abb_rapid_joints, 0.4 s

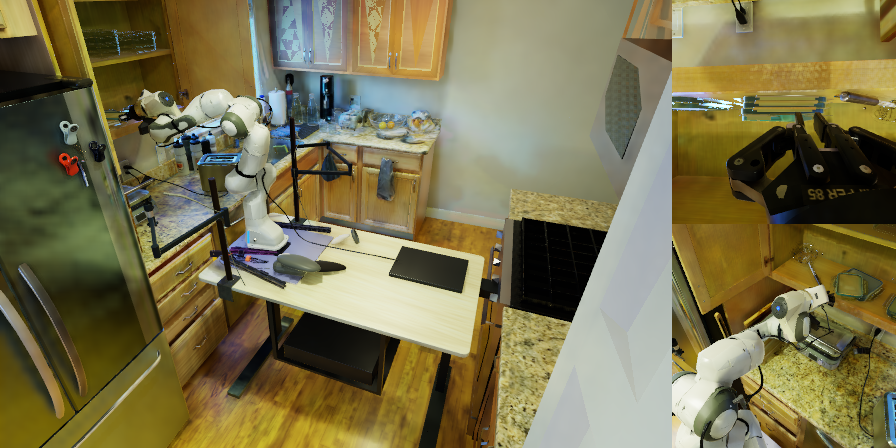R joints -28 -25 31 -132 -9 178 24, 629 81 559, 93 -7 -37, 8 100 2, 15. Camera -1023 1468 1090, 32 -80 -50, -93 -38 0
MoveAbsJ [-28.1,-25.4,31.5,-132.2,-9.4,178.2,24.4], vmax, fine, tool0;
g_MoveTo 15.3;

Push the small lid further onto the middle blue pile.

MoveAbsJ [-41.3,-25.8,41.7,-131.6,-12.2,181.6,29.5], vmax, fine, tool0;
g_MoveTo 16.1;
